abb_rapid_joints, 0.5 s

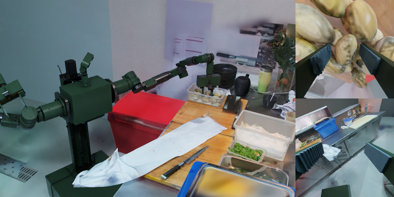R joints 142 32 -52 -119 126 90 62, 262 -470 326, 92 -1 -38, -13 -95 -28, 86. L joints -54 11 28 -90 -100 116 18, 445 730 76, 0 0 -100, -49 -87 0, 57. Torso joints 467. Base. Head 48 29. Camera 1639 -791 1067, -68 56 -47, 64 77 0
T_ROB_R: MoveAbsJ [142.2,32.4,-52.4,-119.2,125.7,90.5,62.3], vmax, fine, tool0;
T_ROB_R: g_MoveTo 85.7;
T_ROB_L: MoveAbsJ [-54.4,10.6,27.8,-90.4,-99.6,115.9,18.5], vmax, fine, tool0;
T_ROB_L: g_MoveTo 57.2;
Set_torso [467.2];
Set_base [0.0,0.0,0.0];
Set_head [48.0,28.7];

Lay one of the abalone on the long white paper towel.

T_ROB_L: g_MoveTo 33.3;
Set_base [-0.1,-0.1,0.0];
Set_head [47.8,28.6];
